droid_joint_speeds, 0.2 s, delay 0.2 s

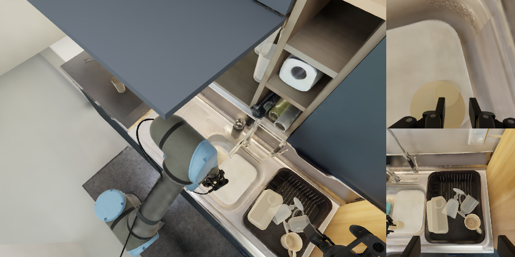R joints -73 -55 -112 -78 84 15, 375 -315 612, 46 2 -89, 0 -100 -1, 88. L joints -92 -134 -133 -2 78 103, 413 55 25, -1 -23 -97, -96 26 -5, 31. Camera 133 -41 1290, 32 30 -90, 68 -73 0

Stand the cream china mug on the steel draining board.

[0.00, 0.00, 0.00, 0.00, 0.00, 0.00, 0.00, 0.00, 0.19, -0.03, -0.16, 0.00, 0.00, 0.64]
